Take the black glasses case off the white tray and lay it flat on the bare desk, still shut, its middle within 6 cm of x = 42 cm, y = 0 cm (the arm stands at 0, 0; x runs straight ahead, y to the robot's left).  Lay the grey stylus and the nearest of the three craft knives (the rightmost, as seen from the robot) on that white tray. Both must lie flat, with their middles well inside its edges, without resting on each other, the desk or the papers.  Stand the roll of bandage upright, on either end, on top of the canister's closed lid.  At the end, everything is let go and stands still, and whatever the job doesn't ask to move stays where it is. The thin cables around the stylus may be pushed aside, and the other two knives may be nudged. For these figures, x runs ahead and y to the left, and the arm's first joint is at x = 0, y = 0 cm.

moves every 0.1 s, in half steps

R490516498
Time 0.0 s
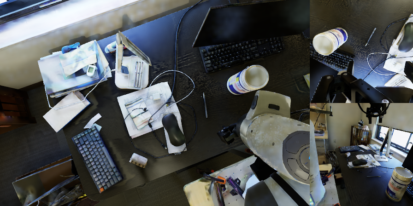C584 R561651248514598514417519447088e627580146

R480532496498502502500
R463560490497504503500
R445584488496508507500
R428610483496510509500
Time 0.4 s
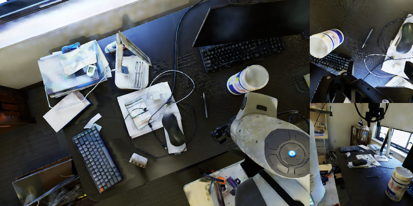C584 R557659247513598512416517448088e625580148

R416628480494512511500
R409642477494514511500
R406646478494514511500
R405648478492514510500
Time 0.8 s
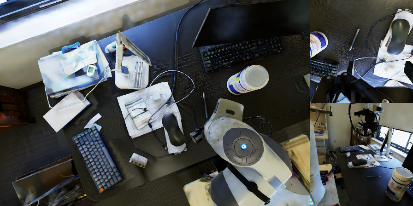C584 R544680244509599508413512452088e619578157

R405648478492514510500
R403648477491514512500
R403648477491514512500
R408652479491514512500
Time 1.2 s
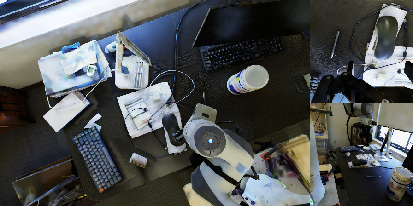C584 R531702240504600503410505457088e610579172

R413654484492514510500
R429658489494512507500
R438660493495508505500
R451644498497506503500
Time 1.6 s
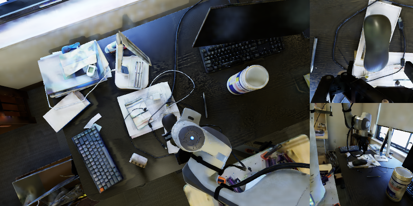C584 R523725237501600500408501461088e600584189

R462630504
R473602511
R481578512
R483544513
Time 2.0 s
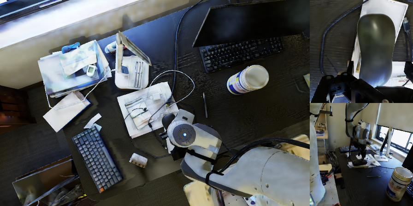C584 R521741236501600498408500462088e593591201

R485520513
R487502514
R489496512
R492496510
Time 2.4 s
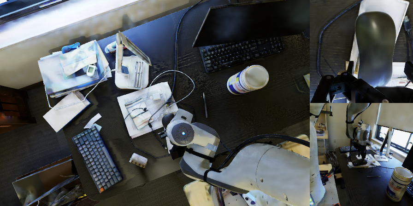C584 R520743236501600498407500462088e591593203

R494498509
R494498507
R497498505
hold
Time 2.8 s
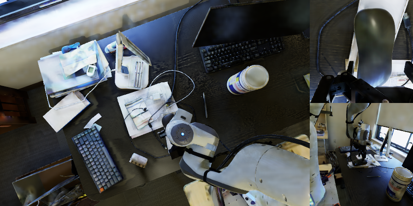C584 R519742237500600500407500463088e591593203

hold
hold
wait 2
R504518493500494500500
R509534488500490500500
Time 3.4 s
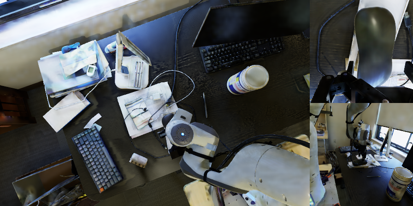C584 R519743238500600500408500461088e590594203

R509552486500490500500
R509564486498494500500
R506566489
R504562493
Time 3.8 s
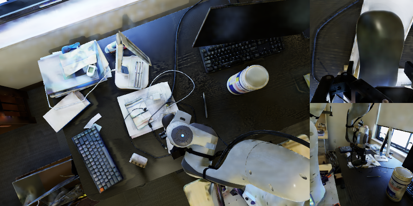C584 R520751236501600500409501458088e587597206

R498544498
R496524501
R493510503
R495504503
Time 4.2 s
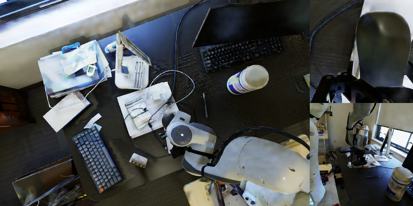C584 R520755236501600500409500458088e585600208

hold
hold
R498504500500500500460
R500504500500500500460
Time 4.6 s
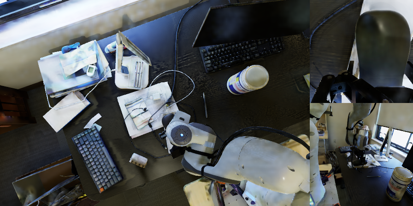C584 R520755236501600500409501458082e585600208

R500502500500500500460
R500502500500500502460
R500500500500500502460
R500500500500500502460
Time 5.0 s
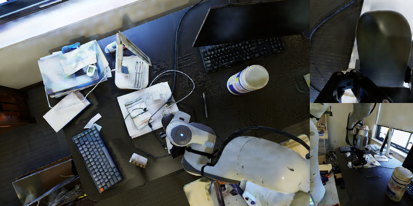C584 R520755236500600500409500458068e585600208

R502486498500500500460
R505472495
R505446497
R505422497
R520402502
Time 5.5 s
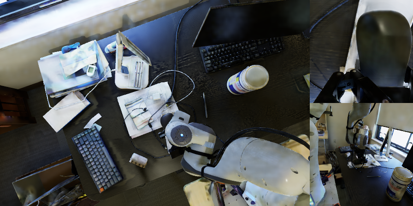C584 R518752237499600501409499459068e587598207

R544392505
R589410515
R626430521497498495490
R664456528497498495490
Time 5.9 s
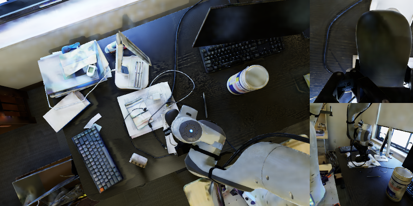C584 R526742242498600501409499460068e595591202

R683474533497498495490
R689482536
R686484537
R684484539
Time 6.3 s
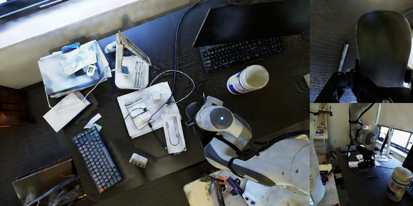C584 R552742250500600499408499460068e604587201

R682484540
R672484538
R664486537
R635502529
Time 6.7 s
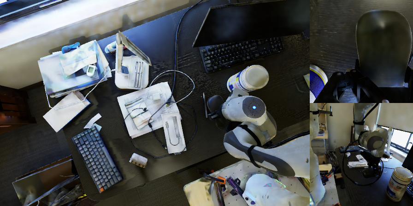C584 R578742258500600499408500460067e612586200

R610516521
R574534507
R549552502
R527560498
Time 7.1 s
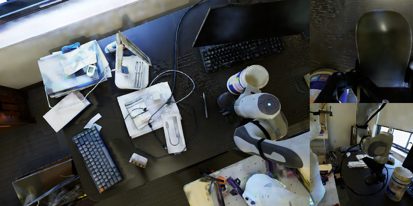C584 R590747261500600500408500460067e615587205

R513564495
R503550497
R496538501
R495526505
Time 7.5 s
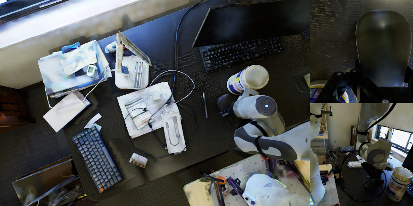C584 R591755260500600499409499459067e614592212

R497520505
R499520504
R499520504
R500514502
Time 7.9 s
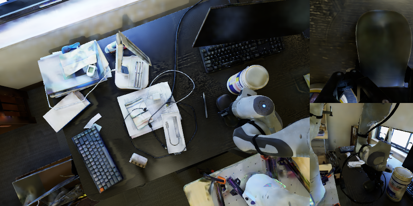C584 R591758260500600499409499459067e613594215

R500508502
R499500504
R499496504
R499496504
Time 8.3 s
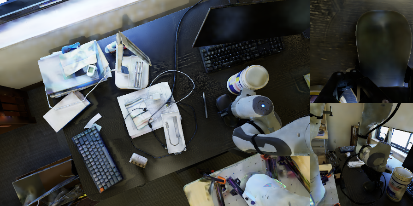C584 R591759261500600499409499459067e612595216

R500496502
hold
hold
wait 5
R500496498500500500521
